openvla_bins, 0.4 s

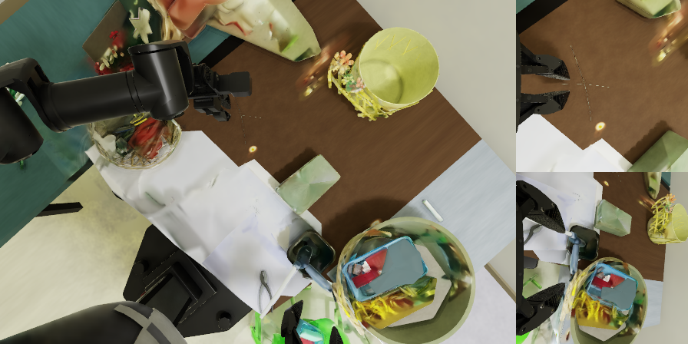R 142 328 621, 34 -40 85, 78 63 -2, 92. L -92 -185 805, 26 8 96, -3 100 -7, 20. Camera 840, 0 -7 -100

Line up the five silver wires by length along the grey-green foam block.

128 128 128 128 128 128 255 135 128 134 128 128 128 56
